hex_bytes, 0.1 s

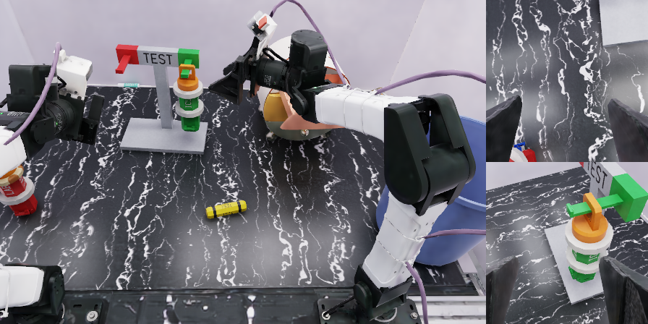R -20 431 666, -93 2 37, 37 1 93, 70. L -331 510 584, -5 48 87, 97 24 -7, 76. Camera 708, 4 72 69, 100 -6 0

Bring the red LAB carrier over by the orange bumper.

80080080080080080033A7CA71C750827783756216
